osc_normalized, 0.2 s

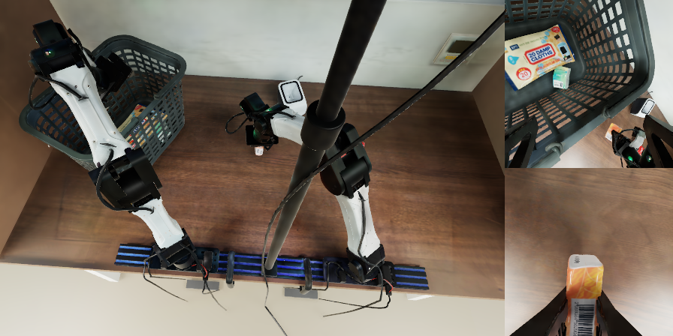R 406 60 65, 37 11 -92, 17 -98 -5, 17. L 344 420 348, 61 -8 -79, 59 -62 52, 95. Camera -191 47 913, 50 3 -87, 7 -100 1

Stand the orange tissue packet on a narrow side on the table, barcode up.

[-0.001, 0.002, -0.068, -0.004, -0.005, 0.002, 0.78, 0.003, 0.184, -0.306, -0.103, 0.091, 0.150, -0.99]
